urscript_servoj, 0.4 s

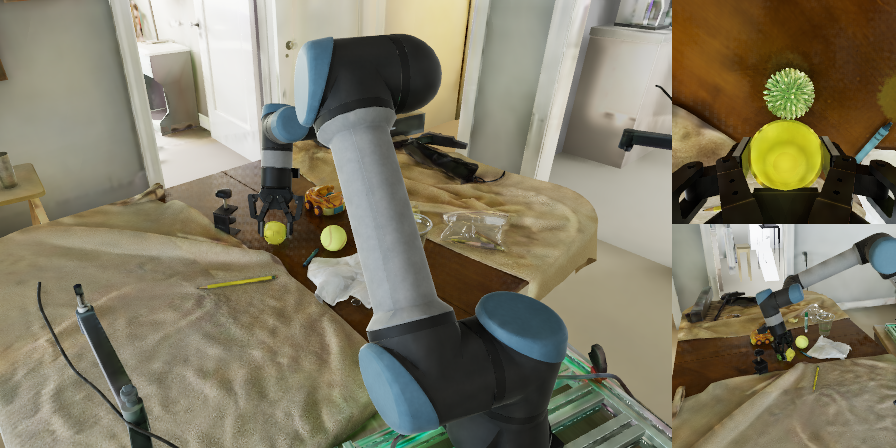R joints -186 -46 73 -95 -80 23, 661 107 46, -34 21 -92, -52 -86 0, 55. Camera -331 437 652, 78 -39 -49, -45 -89 0
servoj([-3.2481, -0.8107, 1.2800, -1.6587, -1.3970, 0.4024])
rq_move(90)

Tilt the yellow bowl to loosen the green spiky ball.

servoj([-3.1114, -1.0230, 1.8159, -2.6042, -1.7211, 0.5560])
rq_move(210)
